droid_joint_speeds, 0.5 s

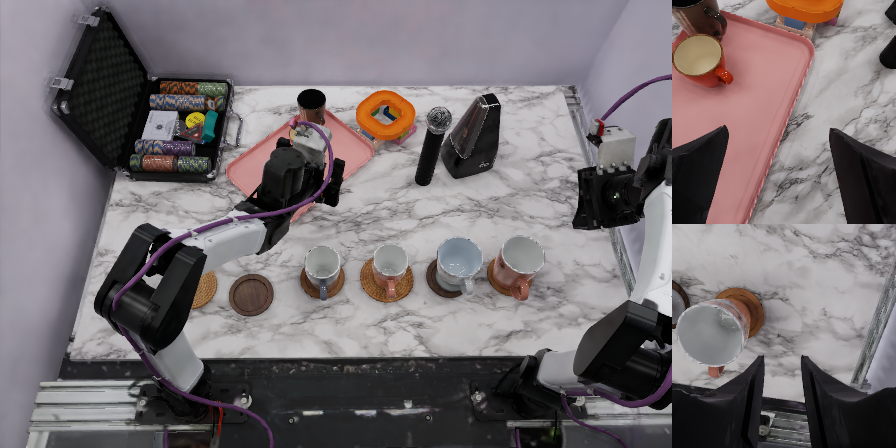R joints -27 78 78 -67 -18 -33, 267 -395 199, 48 10 -87, 18 -98 -1, 30. L joints -30 96 52 24 -5 -2, 425 73 127, 85 -40 -34, -43 -90 1, 83. Camera -165 47 947, 49 -1 -87, -1 -100 0

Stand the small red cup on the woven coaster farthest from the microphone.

[0.00, 0.00, 0.00, 0.00, 0.00, 0.00, 0.64, 0.12, 0.50, 0.75, -0.49, -0.13, -0.10, 0.00]
